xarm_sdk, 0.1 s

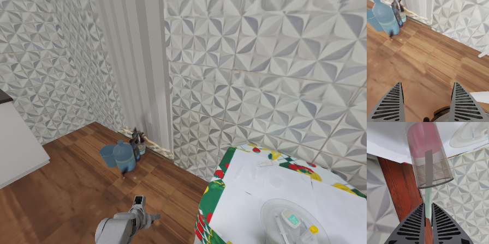R 162 -562 159, 76 -65 3, 62 74 26, 15. L 442 218 -152, 51 -2 -86, -1 -100 2, 119. Base. Camera 47 23 692, 84 1 -54, 0 -100 0
right.set_servo_cartesian([162.4, -562.4, 159.0, 82.8, 74.6, 42.7])
right.set_gripper_position(108)
left.set_servo_cartesian([441.9, 217.8, -151.8, 178.6, -30.4, 0.1])
left.set_gripper_position(843)
base.move(0.0, 0.0, 0.0)

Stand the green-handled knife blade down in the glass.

right.set_servo_cartesian([161.9, -562.3, 157.4, 83.2, 74.5, 43.0])
right.set_gripper_position(358)
left.set_servo_cartesian([441.7, 217.8, -151.8, 178.6, -30.4, 0.1])
base.move(-0.1, 0.0, 0.0)
